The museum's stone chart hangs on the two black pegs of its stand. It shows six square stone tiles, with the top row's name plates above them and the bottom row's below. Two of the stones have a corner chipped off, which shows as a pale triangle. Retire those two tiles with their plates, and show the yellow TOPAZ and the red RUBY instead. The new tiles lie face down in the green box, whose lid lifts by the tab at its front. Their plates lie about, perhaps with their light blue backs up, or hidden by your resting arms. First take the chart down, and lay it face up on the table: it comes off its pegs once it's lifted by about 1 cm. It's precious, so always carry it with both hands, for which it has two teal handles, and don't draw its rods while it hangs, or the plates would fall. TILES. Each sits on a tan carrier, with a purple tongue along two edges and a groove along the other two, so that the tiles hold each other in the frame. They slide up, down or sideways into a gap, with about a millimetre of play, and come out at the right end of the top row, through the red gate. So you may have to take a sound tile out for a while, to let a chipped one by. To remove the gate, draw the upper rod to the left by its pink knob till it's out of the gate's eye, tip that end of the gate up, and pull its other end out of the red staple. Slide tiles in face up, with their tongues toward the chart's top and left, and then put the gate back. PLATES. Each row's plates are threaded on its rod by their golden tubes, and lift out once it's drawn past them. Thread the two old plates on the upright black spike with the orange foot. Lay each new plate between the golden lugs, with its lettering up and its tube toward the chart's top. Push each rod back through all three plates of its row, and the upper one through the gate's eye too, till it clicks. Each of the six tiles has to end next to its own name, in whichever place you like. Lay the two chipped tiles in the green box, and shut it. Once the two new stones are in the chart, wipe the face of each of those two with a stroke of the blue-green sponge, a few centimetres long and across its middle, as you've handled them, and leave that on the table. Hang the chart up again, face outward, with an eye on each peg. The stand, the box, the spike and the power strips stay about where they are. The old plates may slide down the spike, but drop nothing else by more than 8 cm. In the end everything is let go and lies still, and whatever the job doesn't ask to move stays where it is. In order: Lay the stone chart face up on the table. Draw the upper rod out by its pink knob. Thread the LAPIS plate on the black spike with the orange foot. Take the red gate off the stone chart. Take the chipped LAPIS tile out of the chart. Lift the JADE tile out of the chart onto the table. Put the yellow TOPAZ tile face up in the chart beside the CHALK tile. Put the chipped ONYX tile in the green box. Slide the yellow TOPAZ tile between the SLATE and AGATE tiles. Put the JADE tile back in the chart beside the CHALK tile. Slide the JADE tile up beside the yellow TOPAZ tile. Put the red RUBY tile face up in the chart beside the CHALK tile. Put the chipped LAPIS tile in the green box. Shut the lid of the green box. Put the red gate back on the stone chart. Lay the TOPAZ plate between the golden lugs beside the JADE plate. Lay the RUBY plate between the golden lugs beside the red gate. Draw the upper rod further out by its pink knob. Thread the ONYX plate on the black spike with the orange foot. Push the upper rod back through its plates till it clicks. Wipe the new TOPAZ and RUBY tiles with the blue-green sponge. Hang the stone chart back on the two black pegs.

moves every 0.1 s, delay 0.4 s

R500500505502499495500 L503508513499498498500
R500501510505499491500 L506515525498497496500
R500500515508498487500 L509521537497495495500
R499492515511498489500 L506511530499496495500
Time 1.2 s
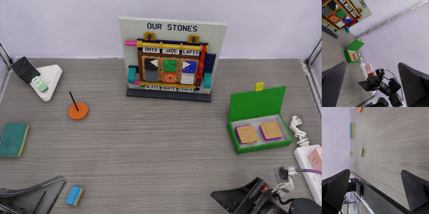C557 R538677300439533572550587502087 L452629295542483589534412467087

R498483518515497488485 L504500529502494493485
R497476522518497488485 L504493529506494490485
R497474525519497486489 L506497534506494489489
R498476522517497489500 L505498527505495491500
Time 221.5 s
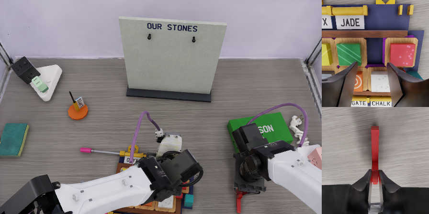C557 R557704311502598518599500485010 L502700317504585553599503488048

L501499503
L500499502
hold
hold
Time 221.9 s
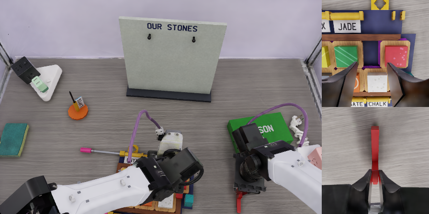C557 R557704311502598518599500485010 L504698319507583555599500488048

hold
hold
R501490500
R501481500
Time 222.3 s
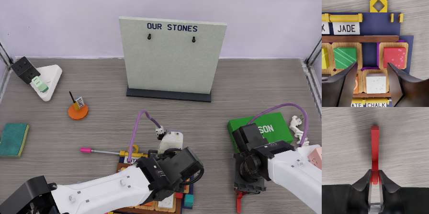C557 R557704311502598518599500485010 L504698319507582556599500488048

R501474500
R500468502
R499469502
R500473500
R507468498
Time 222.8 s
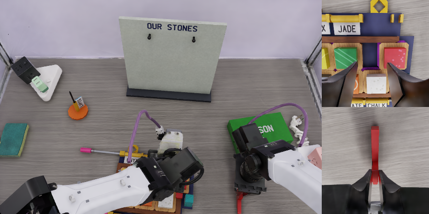C557 R558702310503599516599499485010 L504698319507582556599500488048

R513460498
R514459499
R517455499 L513501498496500501460
R518455495499496500490 L527501497493500501460
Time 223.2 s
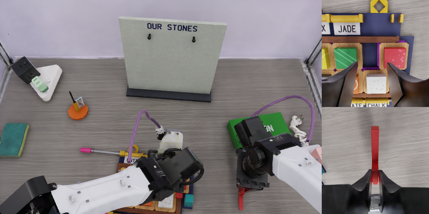C557 R558694311503599516599500484010 L504698319507582556599500488048

R515464494498496500490 L529502498492500501464
R516463494499496499490 L534511493488501503493
R515464492499495499490 L532519485484501505500
R511471493499495499490 L525518485486501505500
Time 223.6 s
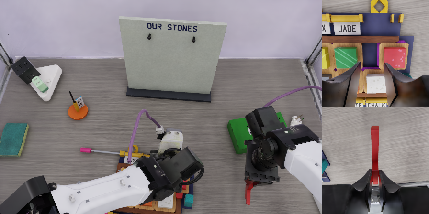C557 R562684312503598518598501481010 L507696321507582556599499489007

R510471495500495500490 L527519483485501504500
R510474494500495500490 L525519481484501505500
R508479495500495500490 L522523486486501504500
R505484496501496500490 L512531486489501504500
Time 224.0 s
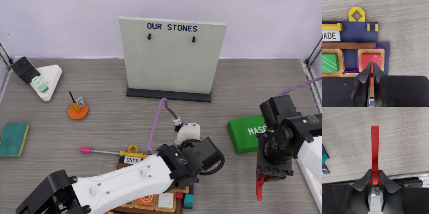C557 R566674313503598517598500481010 L520695323508585552599497489000

R502490496500495500490 L497537483490501506500
R501492497501496500490 L495537486492501505500
R501492499502496500490 L495534488493501504500
R501492500502496500490 L496531489494501504500
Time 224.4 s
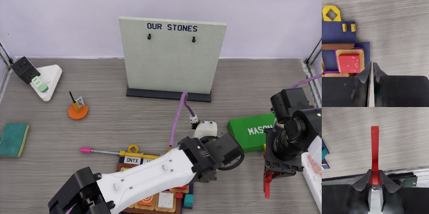C557 R568670312503599516598500481010 L527697321508589545599497489000

R501492500502497500490 L499525490495501503500
R500494501 L501521492495501502500
R500497500 L495521493495501502500
L491520493496501502500
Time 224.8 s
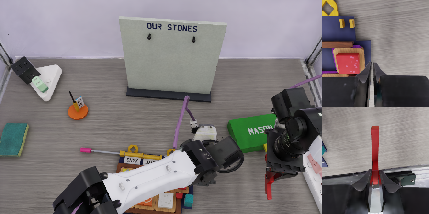C557 R568669311503599516599499483010 L526701320505590543599499489000

L485519494496501502500
L484513496497501501500
L486503499
L487495503
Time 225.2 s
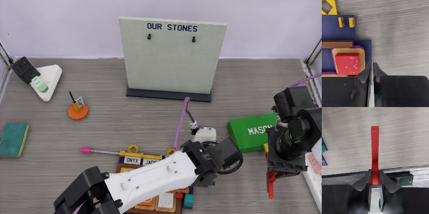C557 R569668311503598517599500485010 L525703319505591542599500489000

L488494503
L488494503
L489494502
L488494501
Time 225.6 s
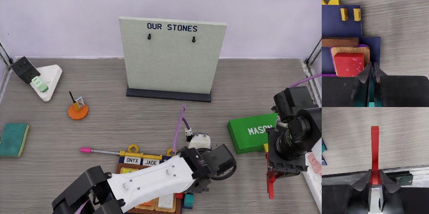C557 R569668311503598517599499485010 L521708317503592540599501489000

L487494502
L488494503
L488494502
L490494502
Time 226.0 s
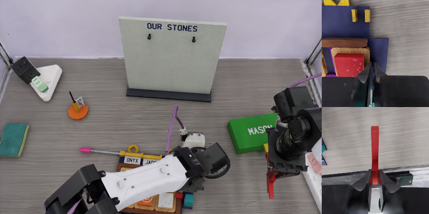C557 R569668311503598517599499485010 L518708318503592540599501490000

L493494501
L496494501
L498494501
L497494500
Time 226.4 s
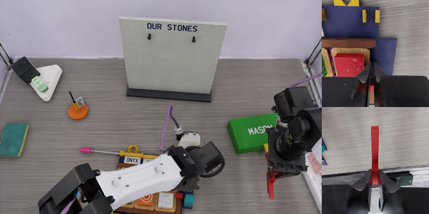C557 R569668311503598517599499485010 L515708318503592540599501490000

L498495500
L498496500
hold
hold
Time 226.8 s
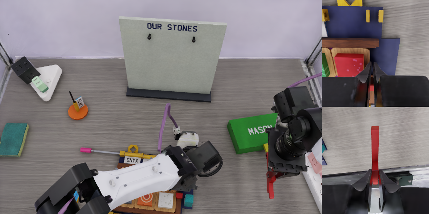C557 R569668311503598517599499485010 L515707318504592539599501489000

hold
hold
hold
L504500500
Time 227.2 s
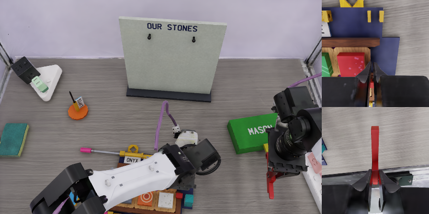C557 R569668311503598517599499485010 L514706319505592539599500488000

L509498501
L509489501
L508479501
L505477500
L501477498
L500479497
L501479497
L493471496499494500500
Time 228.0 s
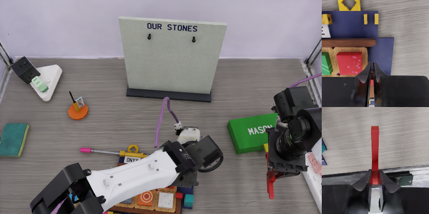C557 R569668311503598517599499485010 L516701320506591540599499488000

L485462496498490499500
L484461496499489498500
L475463497498483497540
L466470496497479496540
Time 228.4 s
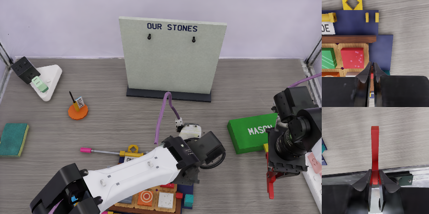C557 R569668311503598517599499485010 L515698319504592538599501488000

L469481496496481497540
R486503505502500500491 L466490493494480499529
R472505510504499500491 L468496491494481499524
R462506513505499500490 L468501489493481499514
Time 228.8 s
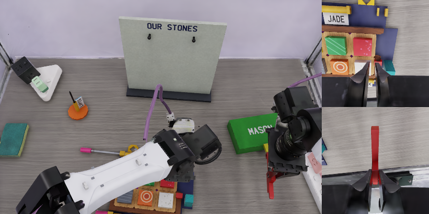C557 R569668311503598517599499485010 L510687319503592538600498498038

R457510515506500500490 L465501489493480499500
R460513517507502499490 L466498492494479498500
R462513519509503498490 L467499492495479498500
R462516519509503498490 L467501491494479498500
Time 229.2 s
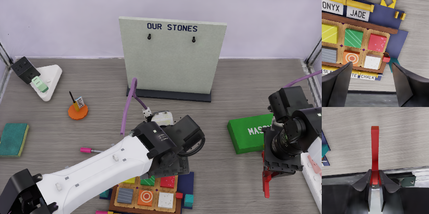C557 R562668312501598519599501488010 L499684318499594535599496515065

R461517519509503498490 L466503490494479498500
R463518519508503498491 L468503491494479498500
R463519519508503498491 L467504491494479498500
R462519519509503498491 L467504491494479498500
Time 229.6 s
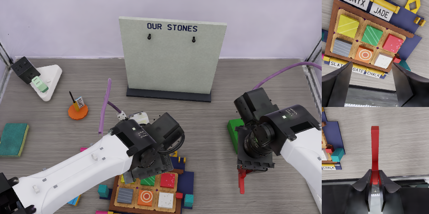C557 R549672316501597524599502490010 L489683317495595531594494533065

R462516520510503498491 L468504491493480498500
R461515521511503499491 L465505490493478498500
R460514523511503499491 L462506490493476497500
R468508522511503500490 L468506489493480498500
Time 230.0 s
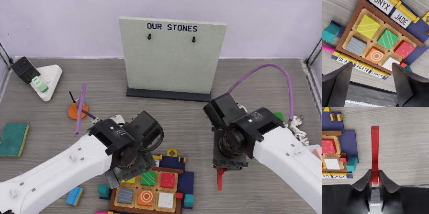C557 R536680320502596528600501491010 L478683315493596526585492551065

R469507522511503500491 L466507490493479498500
R471507521511502500491 L465508490492478498500
R477503518509502500491 L472509490493482499500
R482506515508501500491 L469511491493480498500
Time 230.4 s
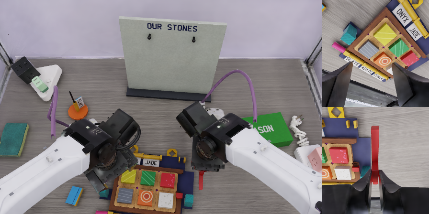C557 R525687323503595532600500491010 L467684314491597521573492568065

R489507512507502500491 L468512490493480497500
R493504511507502500491 L473512490493483498500
R495508506505501499490 L470514492493480498500
R497512501504501498491 L472517493494481497500
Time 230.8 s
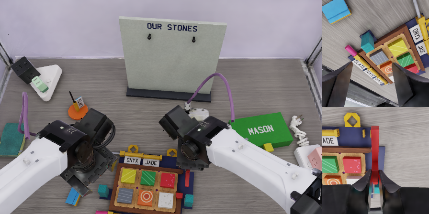C557 R519690326503593536600500490010 L458685313490598517561493579065

R500512498503501498491 L475518492494483497500
R501514496502501497490 L476521494495484498500
R501513497502501497490 L485520498496487498500
R501512498503500498491 L488521498497489498500
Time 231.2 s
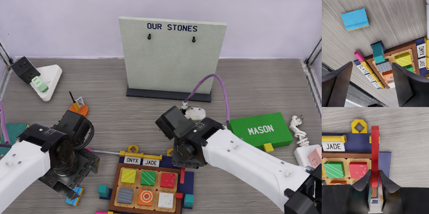C557 R517691328502592539599503489010 L448689310491599510547496588065

R501511498502500497490 L489520499497490498500
R502509498502500497491 L494515500497493499500
R501504500503501498491 L498513500498495499500
R501503500503501498491 L501514500497496499500
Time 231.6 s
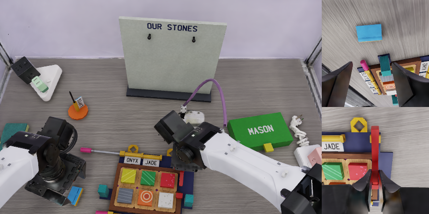C557 R516694327502592539599503489010 L440694309491599505534498594065

R502503500502501497490 L500516498496497500500
R503503500502500497491 L500517498496497500500
R503502500502500497491 L500517498496497500500
R503503499502500497491 L500518497496497500500
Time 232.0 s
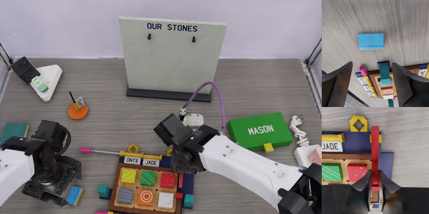C557 R516696326502592539599503489010 L439697309492600506531497595065

R502502499 L500516497496497500500
R502501500 L500513498496497500500
L500510498496497500500
L500509497495497500500
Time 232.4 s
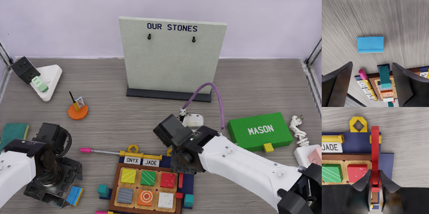C557 R517696326504591541599501489010 L439700309492600506530497595065

L500508496495497500500
L500508495495497500500
L500507496496497500500
L500503498497498500500
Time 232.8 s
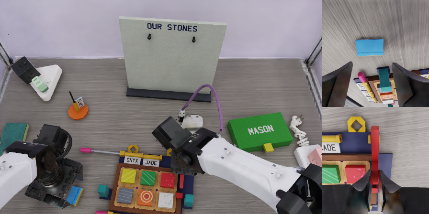C557 R517696326505591541599500489010 L439701310493600507530496595065

hold
hold
hold
hold
